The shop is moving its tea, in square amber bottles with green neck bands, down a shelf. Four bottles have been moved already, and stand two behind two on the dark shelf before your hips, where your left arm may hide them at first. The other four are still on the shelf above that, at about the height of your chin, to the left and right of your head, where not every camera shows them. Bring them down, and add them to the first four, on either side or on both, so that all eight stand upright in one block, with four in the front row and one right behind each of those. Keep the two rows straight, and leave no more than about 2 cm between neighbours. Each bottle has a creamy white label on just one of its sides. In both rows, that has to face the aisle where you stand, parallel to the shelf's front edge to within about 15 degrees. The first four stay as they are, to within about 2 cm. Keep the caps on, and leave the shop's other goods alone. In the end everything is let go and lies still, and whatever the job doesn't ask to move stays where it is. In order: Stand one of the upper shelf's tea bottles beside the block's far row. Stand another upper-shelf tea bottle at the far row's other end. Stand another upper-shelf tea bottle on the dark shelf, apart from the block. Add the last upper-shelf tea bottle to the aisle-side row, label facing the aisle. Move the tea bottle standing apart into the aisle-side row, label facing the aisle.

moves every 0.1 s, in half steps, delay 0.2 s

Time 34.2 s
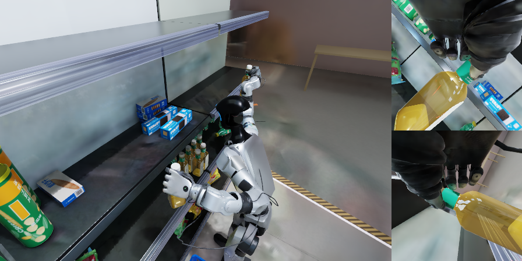C535 R576594543443503582420519443023e570636491 L481621361495558581403478510023e547638347

R534566510502538501490 L521562561493532496490
R535568505503534502490e479562503 L520560562493534496490
R532568499505528503490e474568500 L520560565493534496490
R531566496506526502490 L520558565495534497490
R546552484510530499490 L519556567495534497490
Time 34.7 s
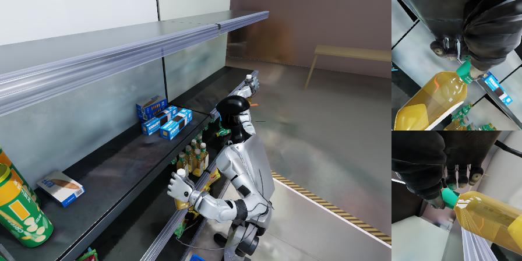C535 R579613548467506594408519466023e568650492 L484638370510558581406479527023e547650350

R532552483509524496490 L518554566494534498490
R522550481509518494490 L517550570494534498490
R513550480507514493490 L516548569494532498490
R504544479510512492490 L515544573496534500490
R495540478511512490490e468556465 L512542574496534500490
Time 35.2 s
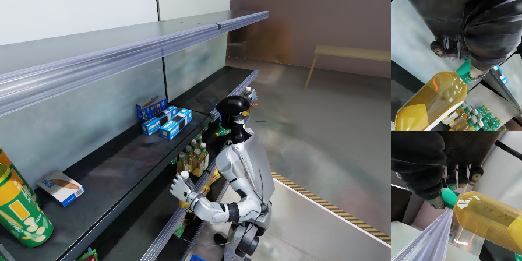C535 R581633548479507598404515478023e561667488 L486651381523558578411480542023e545659354

R482536479511508490490e465550461 L510538577496534500490
R477532481510506488490 L510536577496534500490
R472524480511506486490 L509534579497532501490
R460526484510502488490 L509530576496532502490
R452524486512500489490 L509530576497530501490
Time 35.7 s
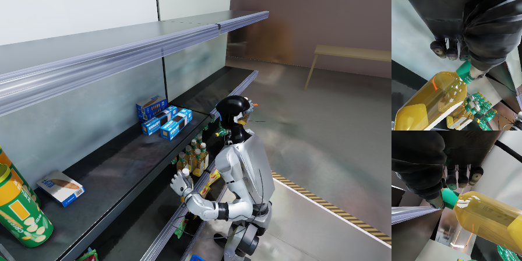C535 R578648545484507598402514483023e554678480 L486662393536559573419481556022e541667358

R450522485512498489490 L510528575497530501490
R450516485514498490490 L510526575499528502490
R447516486514498490490 L510526575498528503490
R449514487515498491490 L511524573498528503490
R448514488514498490490 L512524571498526503490
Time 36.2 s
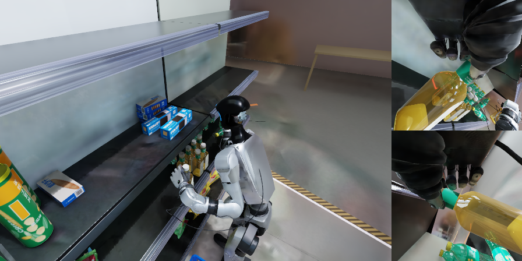C535 R568662541485509598403515484023e547685469 L486671409548559565429482568022e533674364

R446516487513496491490 L514522568500524504490
R448514488513496491490 L513518565500524504490
R451512488514496492490 L514516561500522504490
R453512489513496494490 L513514558500520504490
R454510490513494494490 L514512553501518506490
